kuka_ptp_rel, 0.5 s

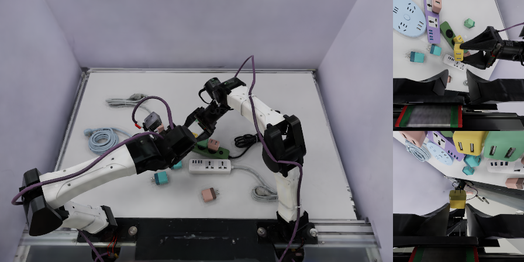R joints 31 122 108 -68 -47 65, 283 35 169, -30 67 -68, -59 -69 -43, 41. L joints -60 77 70 -53 -33 -92, 222 49 197, 68 -9 -73, 45 -73 51, 52. Camera -162 -4 934, 52 1 -85, 1 -100 -1

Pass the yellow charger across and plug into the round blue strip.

R: PTP_REL {A1 -0.07, A2 -0.32, A3 -0.02, A4 0.31, A5 -0.24, A6 0.09}
R: GRIP(0.0)
L: PTP_REL {A1 0.96, A2 0.49, A3 -0.99, A4 1.93, A5 0.60, A6 0.93}
L: GRIP(52.8)
